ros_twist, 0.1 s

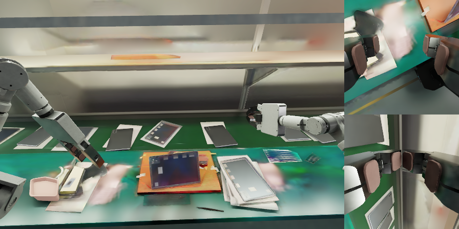R 949 -481 252, 91 8 -41, 42 -4 91, 14. L 593 369 232, 17 -21 -96, -45 -88 11, 102. Base. Head 0 30. Camera 53 -1 773, 87 0 -49, 0 -100 -1

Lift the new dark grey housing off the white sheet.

right_twist: {linear: {x: 0.000, y: 0.000, z: 0.000}, angular: {x: 0.00, y: 0.00, z: 0.00}}
right_gripper: {position: 0.013}
left_twist: {linear: {x: 0.000, y: 0.000, z: 0.000}, angular: {x: 0.00, y: 0.00, z: 0.00}}
left_gripper: {position: 0.102}
cmd_vel: {linear: {x: 0.047, y: 0.002}, angular: {z: 0.00}}
head: {pan: 0.00, tilt: 0.00}
